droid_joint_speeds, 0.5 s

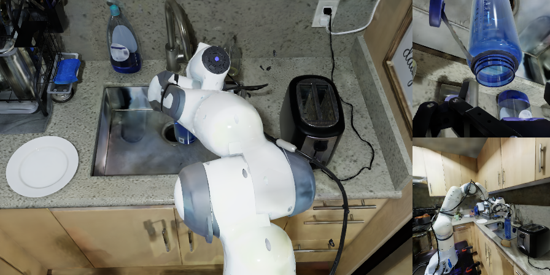R joints 3 25 5 -106 21 162 -39, 756 115 162, 50 23 -84, -43 90 -1, 84. Camera -66 94 1096, 56 -3 -83, -5 -100 0

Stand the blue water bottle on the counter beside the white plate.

[0.01, 0.15, 0.00, 0.13, -0.01, 0.02, 0.00, 0.00]
